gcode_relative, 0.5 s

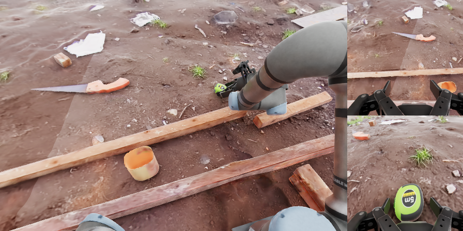R 674 -416 24, 56 49 -67, 60 -80 -8, 88. L 377 338 463, 49 0 -87, 2 -100 1, 88. Camera -16 9 768, 62 -16 -77, -26 -97 -1

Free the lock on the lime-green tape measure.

T1 G91 G1 X0.2 Y-0.3 Z0.0 A0.0 B0.1 C-0.1 S20.2
